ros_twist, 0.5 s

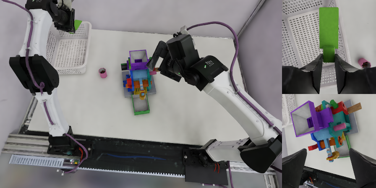R 289 -61 272, 68 33 -66, -6 -87 -49, 85. L 520 367 221, 64 -4 -77, -12 -99 -4, 22. Camera -122 -14 829, 46 2 -89, 7 -100 1

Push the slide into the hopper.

right_twist: {linear: {x: 0.000, y: 0.000, z: 0.000}, angular: {x: 0.00, y: 0.00, z: 0.00}}
right_gripper: {position: 0.085}
left_twist: {linear: {x: -0.090, y: -0.096, z: 0.007}, angular: {x: 0.00, y: 0.07, z: -0.67}}
left_gripper: {position: 0.000}
